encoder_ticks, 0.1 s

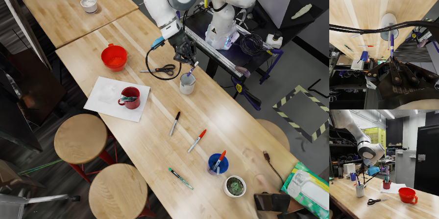R joints 16 -16 -16 -147 47 116 -125, 389 156 207, -9 72 -68, -99 -12 1, 10. Camera 886 531 962, -30 -34 -89, -75 66 0
2228,1865,1864,374,2578,3364,631,10

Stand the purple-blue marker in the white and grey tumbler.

2234,1920,1862,355,2621,3412,565,0
